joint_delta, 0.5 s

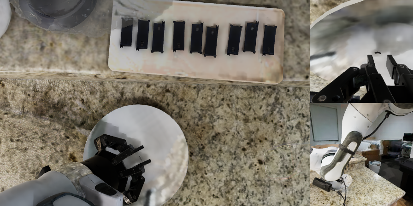R joints 45 28 -9 -112 -41 126 129, 537 255 27, 27 -52 -81, 88 47 0, 26. Camera 554 222 803, 12 1 -99, 3 -100 -1

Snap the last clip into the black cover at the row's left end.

R498513500503500509502499
